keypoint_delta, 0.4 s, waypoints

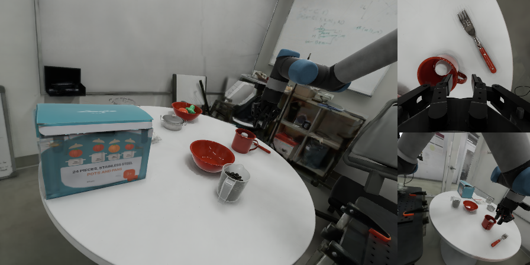R 341 271 816, -1 100 -1, 97 1 22, 34. Camera 402, 11 42 90, 97 -25 0

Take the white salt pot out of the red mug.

R446512479497500526506499479
